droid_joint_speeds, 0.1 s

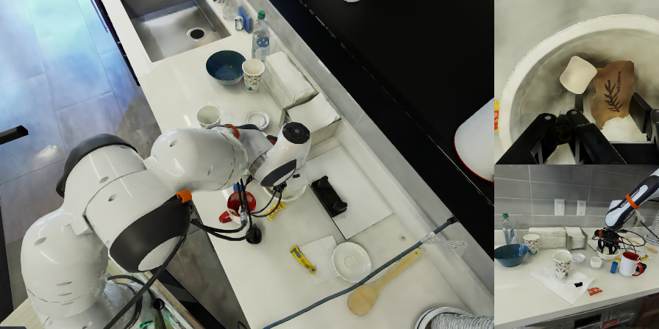R joints -7 27 -4 -116 2 146 69, 605 -106 13, 4 0 -100, 98 18 4, 46. Camera 224 -262 927, 34 29 -89, 65 -76 0

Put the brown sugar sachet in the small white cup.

[0.01, -0.01, 0.00, -0.03, 0.00, 0.02, 0.01, 0.94]
